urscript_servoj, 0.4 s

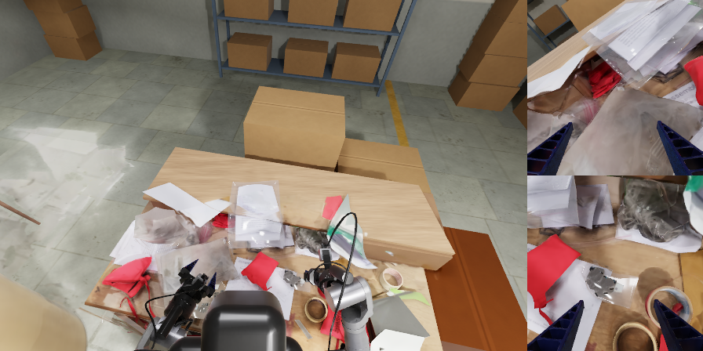R joints -14 -29 -20 -142 -43 109 -73, 369 -286 208, 62 12 -78, 8 -99 -10, 74. L joints 17 27 -14 -134 8 27 107, 401 160 171, 91 -33 -26, -42 -78 -46, 91. Camera -41 -46 1221, 67 -3 -74, -2 -100 2
servoj([-0.2415, -0.5131, -0.3534, -2.4721, -0.7448, 1.9029, -1.2787]) # right
rq_move(73) # right
servoj([0.2907, 0.4702, -0.2416, -2.3331, 0.1380, 0.4685, 1.8715]) # left
rq_move(30) # left

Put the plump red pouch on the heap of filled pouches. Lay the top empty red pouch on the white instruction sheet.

servoj([-0.1616, -0.7446, -0.4530, -2.4107, -1.0406, 1.9129, -1.1381]) # right
rq_move(117) # right
servoj([0.2534, 0.5701, -0.3641, -2.3536, 0.0579, 0.4717, 2.0064]) # left
rq_move(47) # left
